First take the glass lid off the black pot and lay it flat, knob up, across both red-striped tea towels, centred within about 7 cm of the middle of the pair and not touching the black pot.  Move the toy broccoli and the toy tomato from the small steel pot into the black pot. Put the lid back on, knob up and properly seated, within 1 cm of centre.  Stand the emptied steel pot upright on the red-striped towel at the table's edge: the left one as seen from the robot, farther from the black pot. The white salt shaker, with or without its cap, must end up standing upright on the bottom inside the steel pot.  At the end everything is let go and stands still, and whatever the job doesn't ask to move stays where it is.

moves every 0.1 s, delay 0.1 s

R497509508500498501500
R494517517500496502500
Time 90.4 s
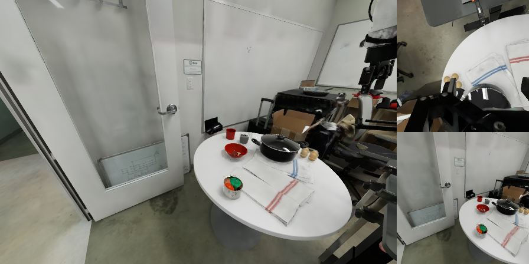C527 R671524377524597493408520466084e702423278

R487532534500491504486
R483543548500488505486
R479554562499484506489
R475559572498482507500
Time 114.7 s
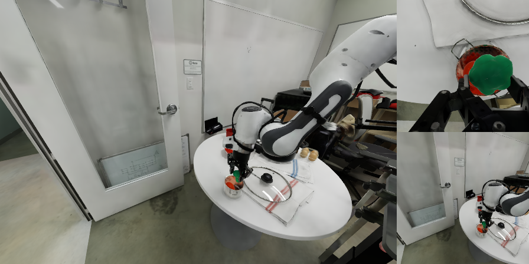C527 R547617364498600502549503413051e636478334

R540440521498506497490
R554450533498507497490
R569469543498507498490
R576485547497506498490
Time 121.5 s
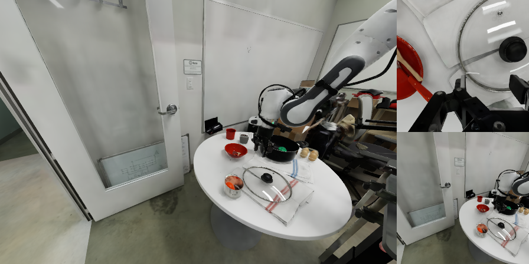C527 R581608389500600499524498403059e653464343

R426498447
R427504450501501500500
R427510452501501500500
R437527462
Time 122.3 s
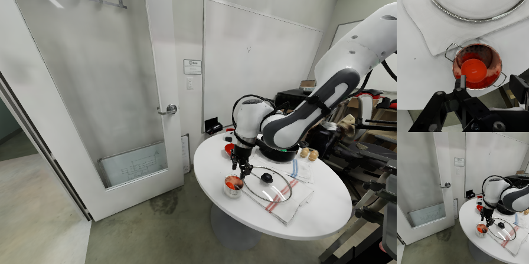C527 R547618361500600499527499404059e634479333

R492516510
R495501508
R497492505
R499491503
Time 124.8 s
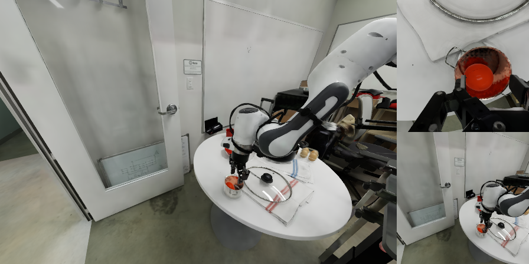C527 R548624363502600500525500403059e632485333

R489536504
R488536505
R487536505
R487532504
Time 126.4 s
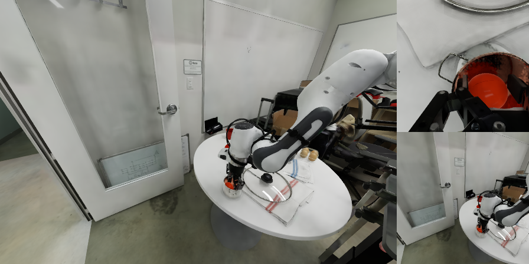C527 R544638364500600501524501403054e629498333

R502503498499499500460
R502503498
R502502498
R502502498
R502502498
R502502498
R502502498
R502502498
R502502498
R502502498
R502502498
R502502498
R502502498
R508493495
R513484492
R514470492
R514457492
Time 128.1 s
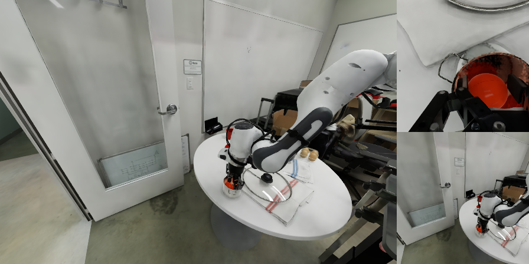C527 R545638363500600501525501403054e630497333

R513443494499501499490
R512434494
R518423496498504499490
R524415497498507498490
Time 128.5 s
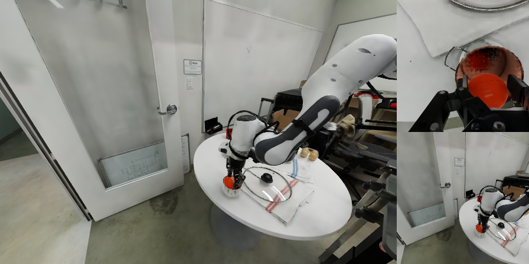C527 R543626364497600502525503403054e632487333

R541416508497509497490
R555421517497510496490
R573442530497510496490
R584461538497510496490
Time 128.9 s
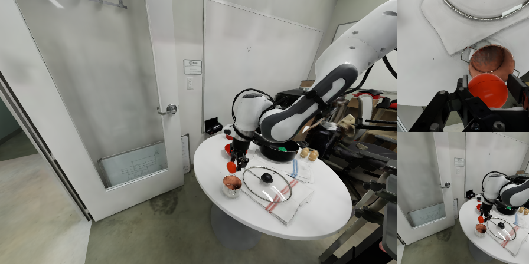C527 R550606373497600503516504401054e639473335

R591477541496510497490
R591485542496509498490
R588487542497509500490
R585487542498509501490
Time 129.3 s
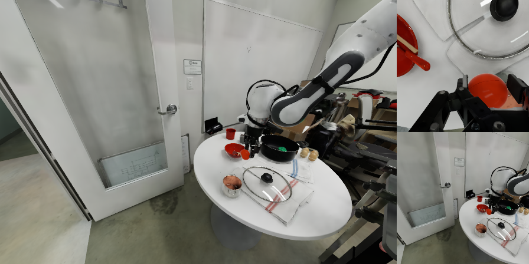C527 R574604391501600501505501400054e650465341

R582486542498508501490
R581485542498508501490
R579484543499508501490
R579485543499508501490
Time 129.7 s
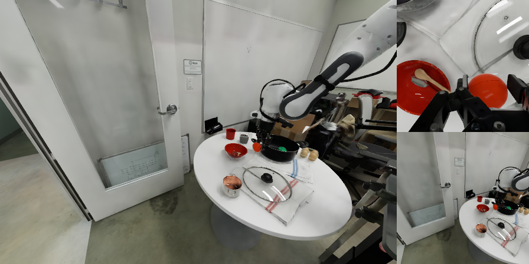C527 R597604409501600501496501400054e661462347

R578485543499508501490
R576486543499509501490
R575488544499509501490
R573489546499508501490
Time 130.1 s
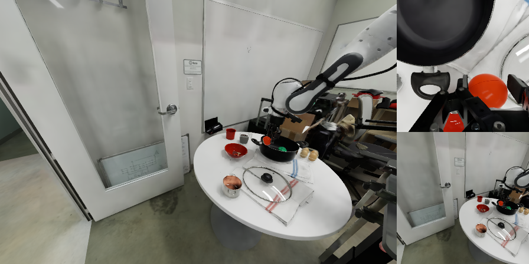C527 R620603425501600501485501401054e671462352

R565504544498507501490
R558520542498507501490
R541548530497504501490
R526569521497502501490
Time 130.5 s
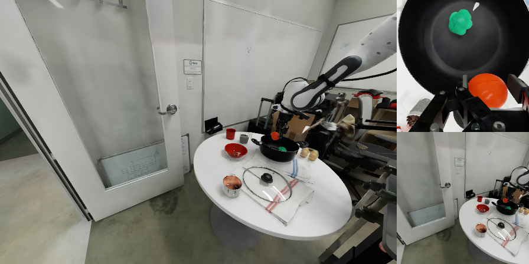C527 R641606439502600502478503403054e678468357

R509575511497500502490
R499572507
R496558506
R497544507
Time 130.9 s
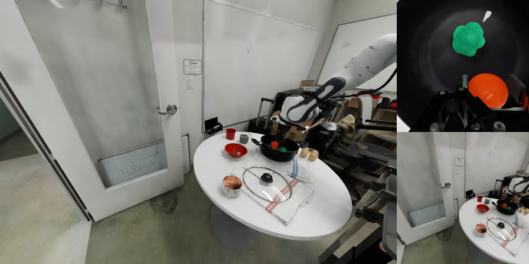C527 R644629440501600499477499403054e679483364

R498527508
R498516508
R499508505
R500504502
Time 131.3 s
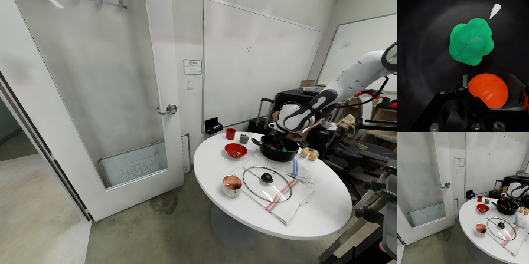C527 R643637441500600499477499403054e678492366

R501504500
R502504499
R502503499
R502503499
R502503499
R502503499
R502503499
R502503499
R502503499501499500517
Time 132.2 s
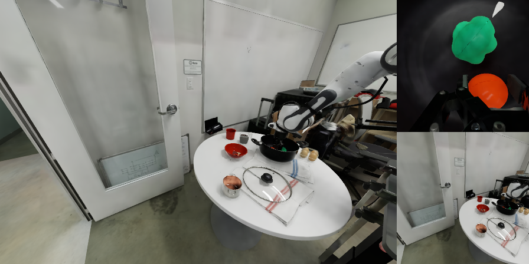C527 R643638442500600499477499403054e678492366

R502503499501499500517
R502503499501499500517
R501502499500499500510
R502486498
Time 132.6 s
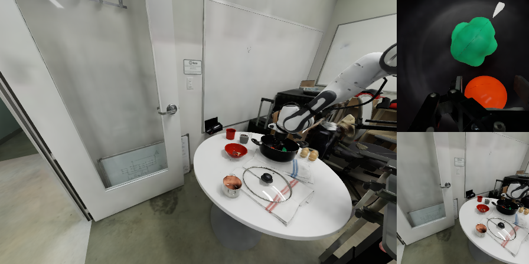C527 R643640441500600500477500403071e678493366

R502470497
R502455496
R502444493
R503434488498501500500
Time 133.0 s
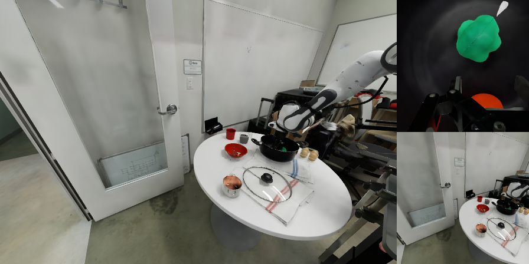C527 R643634444500600502478502402071e678489365

R503429483497502500500
R497425469496504500500
R490424457495505500500
R476440437495506500500
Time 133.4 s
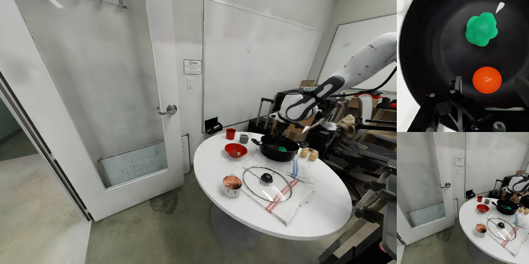C527 R641616444499600504478504403071e677476361

R466456422495507499500
R458473409495507499500
R454484405496508499500
R454489405497508499500
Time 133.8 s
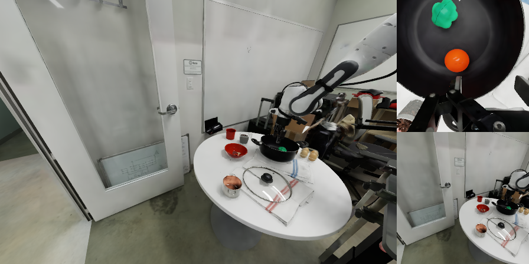C527 R626609426500600501474501404071e672464354

R457489407498508499500
R460488410499508499500
R462487413500508499500
R465490417500508499500
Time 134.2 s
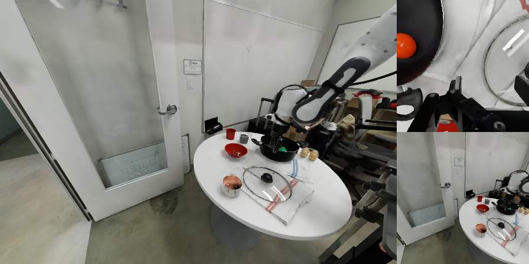C527 R609610401499600500469500405071e662459346

R466494421500508499500
R474509434500507499500
R481524447500506499500
R493529467500505499500
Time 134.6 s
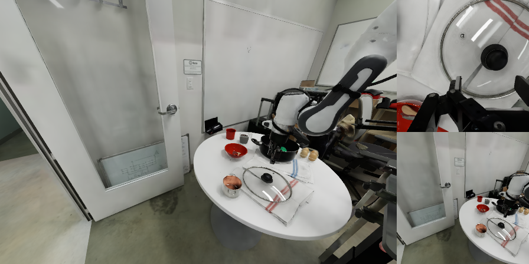C527 R596613380499600500465500406071e653459339

R501533482500504499500
R505523493500504499500
R505511499500503500500
R503499500
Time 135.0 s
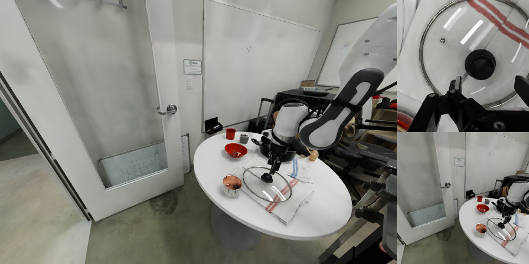C527 R596622376500600500464500407071e648463338

R502491498
R502490497
R503490496
R504490496
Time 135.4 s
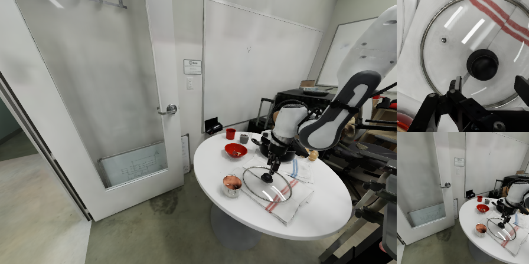C527 R595621376499600500464500407071e648464339

R504490496
R504490496
R504490496
R504491495
R505492494
R505495494
R504497495
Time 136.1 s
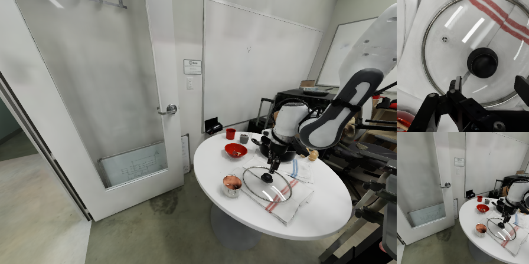C527 R596619376499600501462500407071e649462338

R503499496
R502500498
hold
hold
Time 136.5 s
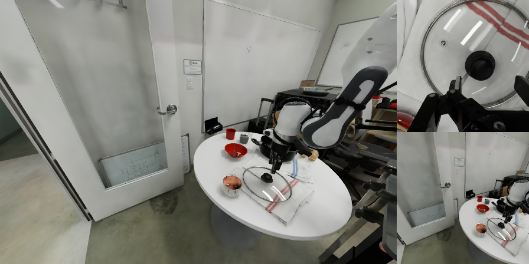C527 R597619375499600500462500408071e649461338

hold
hold
hold
R498501501
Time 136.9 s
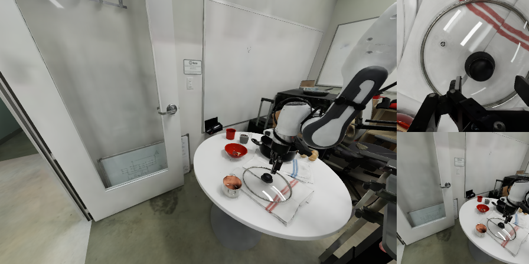C527 R597619375500600500462500408071e649462338

R498500502
R496510503
R494520505
R494531505
R494541505
R494545504
R494546505
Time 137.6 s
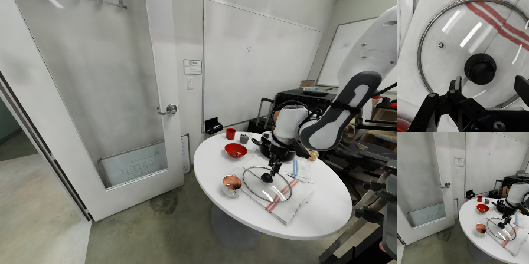C527 R597625374501600498462499407071e648466340

R494539506
R494532506503500501500
R495522507503500502500
R494516507503500502500
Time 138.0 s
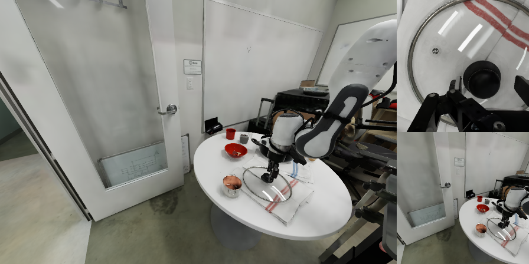C527 R597633374502600497462498408071e646472342

R495511507503500502500
R495510507503500502500
R496510506503500502460
R496510505503500501460
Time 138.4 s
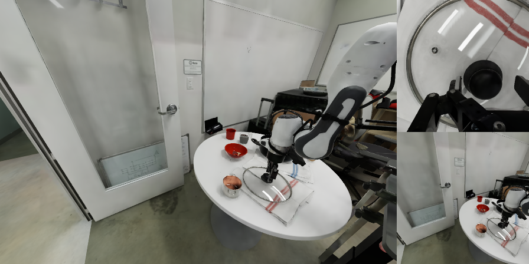C527 R596633375501600498462498408068e645473342

R497510504503500501460
R497508502502500501460
R498504501501500501460
R499504501500500500460
